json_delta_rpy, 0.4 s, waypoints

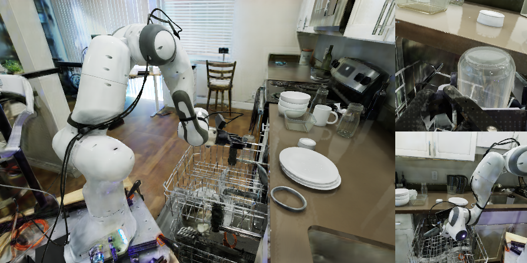R 648 -12 -13, 79 -58 -19, -56 -82 16, 63. Camera -25 -506 484, 52 71 -48, 81 -59 2

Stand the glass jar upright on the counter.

{"arm": {"position": {"x": 0.8, "y": 0.4, "z": -1.1}, "rotation": {"roll": 35.3, "pitch": -19.6, "yaw": -14.2}, "grip": 0.27}}
